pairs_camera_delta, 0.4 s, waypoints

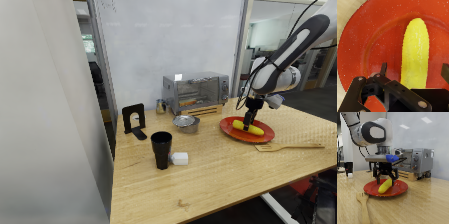R 420 79 735, 3 91 42, -68 32 -66, 88. Camera 421, -2 -91 -42

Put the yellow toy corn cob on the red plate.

position x=+0 y=-22 z=-12 rotation rx=-0.4 ry=+0.0 rz=-0.1 grip=+1
